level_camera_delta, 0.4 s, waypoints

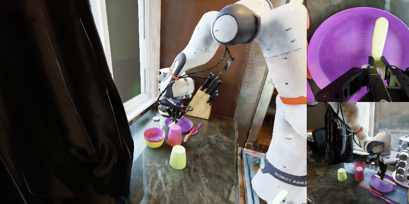R 145 497 855, 3 100 3, -81 0 59, 14. Camera 534, 0 39 92, 100 0 0

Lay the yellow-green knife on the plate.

R495496497496504502486
